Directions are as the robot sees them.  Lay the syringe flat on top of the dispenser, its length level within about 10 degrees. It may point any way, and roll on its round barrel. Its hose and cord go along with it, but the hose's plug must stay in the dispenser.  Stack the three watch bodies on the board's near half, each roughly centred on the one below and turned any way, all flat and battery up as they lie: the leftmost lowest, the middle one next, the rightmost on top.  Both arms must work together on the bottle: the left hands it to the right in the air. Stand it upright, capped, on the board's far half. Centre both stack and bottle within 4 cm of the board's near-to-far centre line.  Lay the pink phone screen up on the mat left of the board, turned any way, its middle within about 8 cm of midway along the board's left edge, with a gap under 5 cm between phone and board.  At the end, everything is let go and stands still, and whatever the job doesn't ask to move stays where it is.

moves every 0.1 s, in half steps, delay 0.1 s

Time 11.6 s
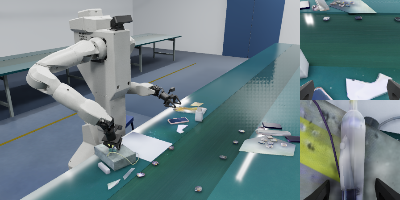C520 R451711609514594532593499462054e353600601 L557687731578537450446500416089e420675811

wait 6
R500474500
R501450502
R518444504498508501500
R537448501497516499500
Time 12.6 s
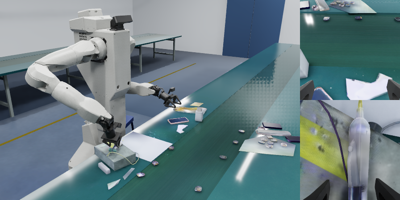C520 R450706610512594533593501462054e352599601 L557687731578537450446500416089e420675811

R556468514499524498510
R567484526502528499510
R554496522499518498506
R556498525499518498500
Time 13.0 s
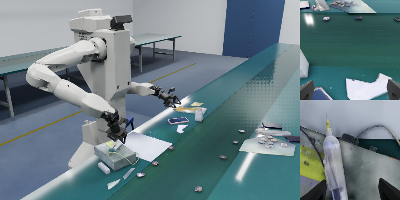C520 R460701612517594530585501448063e354599600 L557687731578537450446500416089e420675811

R566498523500526500500
R561500518500524500500
R569502525501522497500
R570506527500528500500
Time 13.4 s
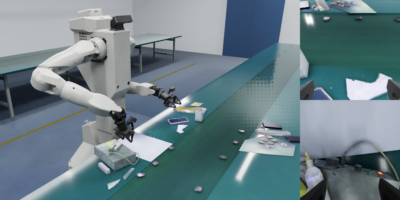C520 R471700616522594526576500435063e360604599 L557687731578537450446500416089e420675811

R560506521500524500500
R563508526502522499500
R565512525500528500500e541552506
R557514520498526501500e538550508
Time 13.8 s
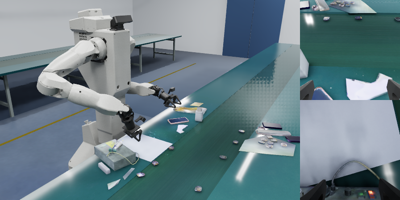C520 R483701619527594522563500422063e368611598 L557687731578537450446500416089e420675811

R557520532503524501500
R555526537505526504500
R554520526501524502500
R562514529502524499500
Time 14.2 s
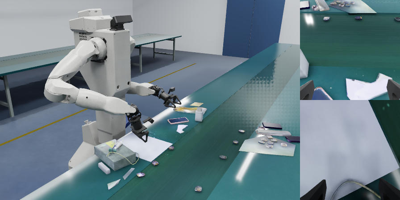C520 R495703623530594516547500412063e376620600 L557687731578537450446500416089e420675811

R565516530502528499500
R553518525501524502500e549542513
R553522538504522503500e565514500
R561516532502526504500
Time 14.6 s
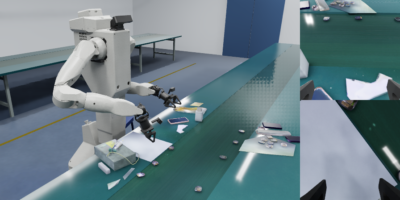C520 R506706628533594511531500405063e385629603 L557687731578537450446500416089e420675811

R572496508497524499500
R581492513498524496500
R573506523499528498500
R558514529500522500500
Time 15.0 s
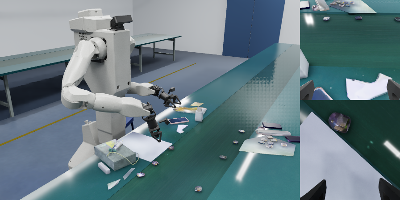C520 R519707629535594503511499401063e397631604 L557687731578537450446500416089e420675811

R559518540503520501500e563528522
R560518534503526501500e567522522
R559510519500524500500
R558504517501518497500
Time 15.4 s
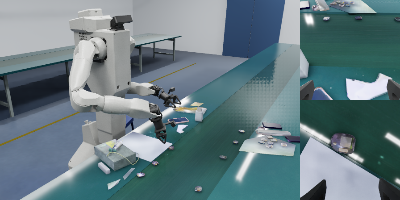C520 R528712635533594498494500400063e408637608 L557687731578537450446500416089e420675811

R545512517502514499500e550500510
R532520515500514500500e547488503
R525514510498508501500
R528500497498506496500
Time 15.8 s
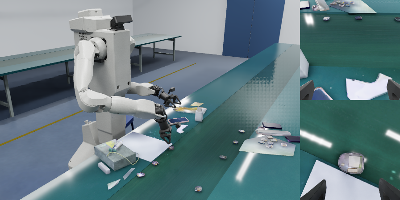C520 R535715639533594496484501401063e417638610 L557687731578537450446500416089e420675811

R517506498e524482494
R506514499500504500500e522478491
R508510498
R517502494
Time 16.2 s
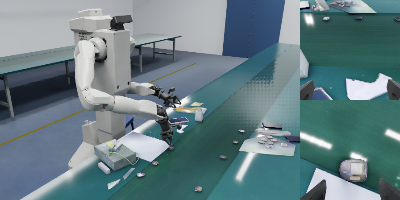C520 R537718639533594494482501402063e421636610 L557687731578537450446500416089e420675811

R512510501498502501500
R506510504e520482494
R505506504e516480492
R506494499
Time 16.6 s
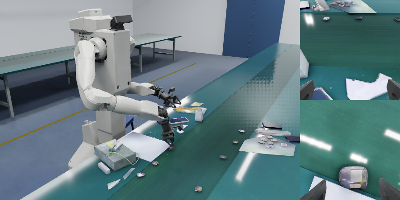C520 R538720639532594494480500402063e423635610 L557687731578537450446500416089e420675811

R513486491
R504496495
hold
hold
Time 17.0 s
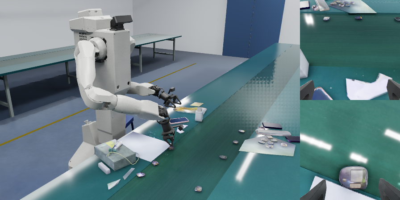C520 R539719639533594493480500402063e424634609 L557687731578537450446500416089e420675811

hold
R500506500
R498512501
R496514502
R496516502
R494518501e503492496
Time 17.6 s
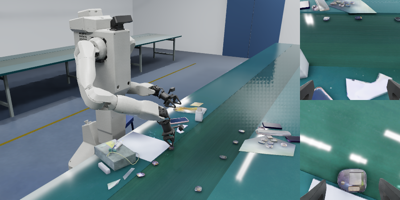C520 R540720638533594493480500402063e424634610 L557687731578537450446500416089e420675811

R492520502e503492496
R494516501
R503508496
R502508499
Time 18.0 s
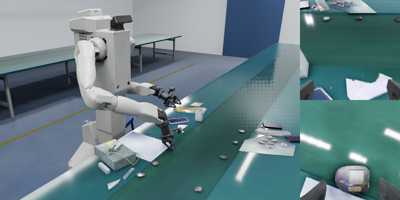C520 R538724639532594493480500402063e425634610 L557687731578537450446500416089e420675811

R500512500
R498514501
R499510503
R497512504
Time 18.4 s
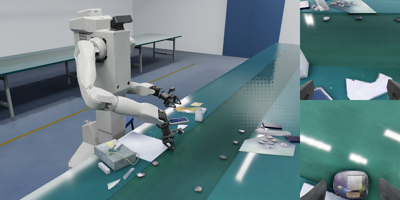C520 R539725638533594493480500402063e425634610 L557687731578537450446500416089e420675811

R497512504
R499514503
R497516504
R497518504
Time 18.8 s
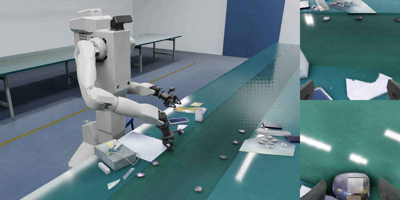C520 R539727638534594493480500402063e425635611 L557687731578537450446500416089e420675811

R495518503
R500500500
hold
hold
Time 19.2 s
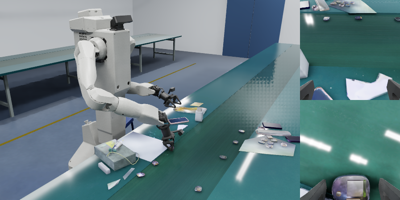C520 R539727638534594493480500402063e426635611 L557687731578537450446500416089e420675811

hold
R498504501500500500467
R498504501500500500467
R496502497498500501479
R498502496498500501488
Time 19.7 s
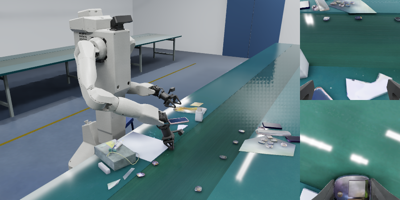C520 R540727639534594494480501402042e426635611 L557687731578537450446500416089e420675811

R498502496500500500489
R498502496500500500489
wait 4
R486482503500498500504
R474462507500496500500
R451458514500490500500
R438464520502486499500
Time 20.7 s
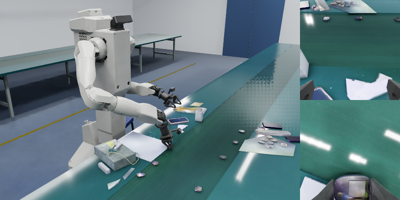C520 R536725639534594494482500402042e423634609 L557687731578537450446500416089e420675811

R449476515502490499500
R447486516502490499500
R440488519500488500500
R430488534502484499500e437498487
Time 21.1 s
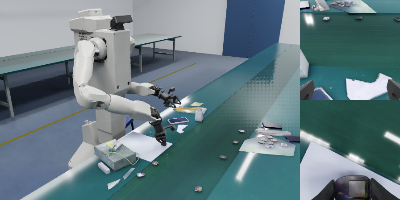C520 R526721641535594495490499401042e414630605 L557687731578537450446500416089e420675811

R425490529503484501500e430498491
R419496526503486501500
R423492526503486501500
R428488526502486499500
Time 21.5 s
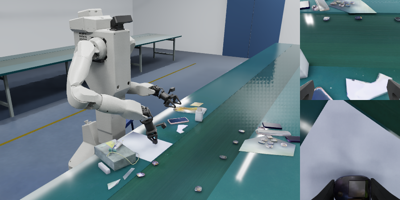C520 R511720647534594499501499400042e402629603 L557687731578537450446500416089e420675811

R431486524502486499500
R430486525502486499500
R427488524502486499500e432492499
R426490527502484499500e429494502
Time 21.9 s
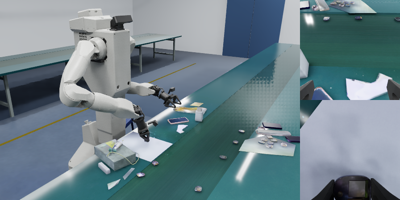C520 R498719651535594503511499401042e392626601 L557687731578537450446500416089e420675811

R424496528503486501500
R449498519504492503500
R468496512503494501500
R476494510501494497500
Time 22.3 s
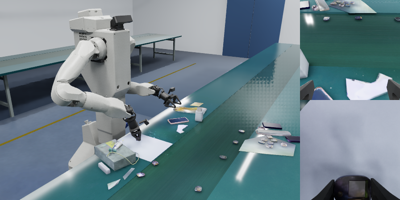C520 R485719655533594506519500402042e381624601 L557687731578537450446500416089e420675811

R471498513502492499500e468502507
R469500514503494501500e468504507
R475504513
R486508512
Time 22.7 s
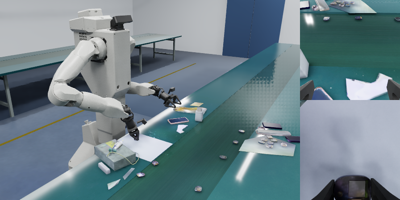C520 R480720656534594508523500403042e377624602 L557687731578537450446500416089e420675811

R497506508
R498506505501498497500
R498506505
R495510507
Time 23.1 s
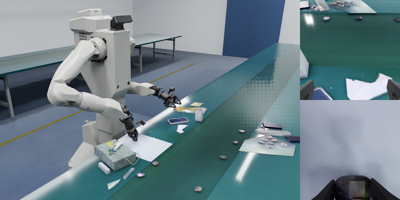C520 R479721657534594508524499403042e376625602 L557687731578537450446500416089e420675811

R495512507502498499500
R499506507
R503498505e492510506
R505494506e494510505
